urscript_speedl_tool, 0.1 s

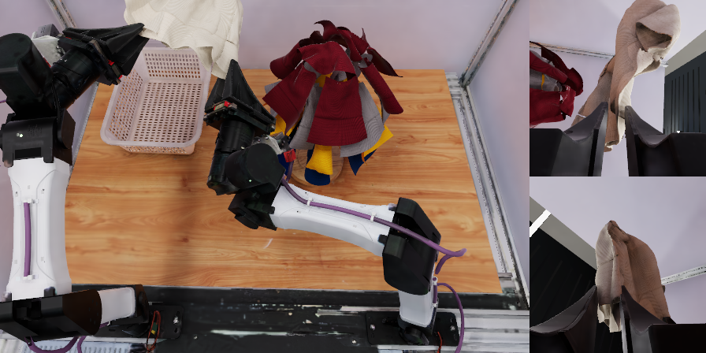R -66 498 485, 19 -18 97, -68 69 26, 20. L -220 452 530, 50 0 87, -14 -99 8, 17. Camera 962, -2 87 50, 100 2 0

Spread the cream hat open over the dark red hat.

speedl(in_tool([0.000, 0.000, 0.000, 0.00, 0.00, 0.00]), a=5) # right
rq_move(254) # right
speedl(in_tool([0.009, 0.000, -0.055, 0.00, 0.00, 0.00]), a=5) # left
rq_move(207) # left
